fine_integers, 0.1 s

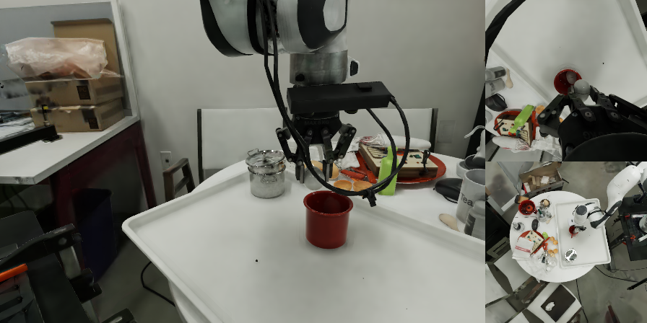R 588 -47 147, 0 1 -100, -76 64 1, 39. Camera 158 -363 403, 59 70 -39, 75 -66 -6
58768,-4690,14667,13239,-28482,-128,3857

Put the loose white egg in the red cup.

60396,-5821,14627,15925,-27068,-102,33
